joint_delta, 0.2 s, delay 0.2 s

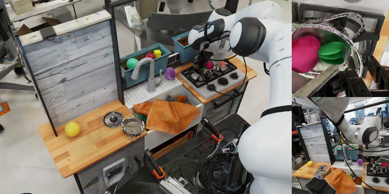R joints -38 69 12 -68 -5 144 -40, 681 -359 85, 18 5 -98, -16 99 2, 27. Camera -83 422 992, 59 -36 -72, -52 -85 0

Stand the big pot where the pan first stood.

R505499493496500516502473
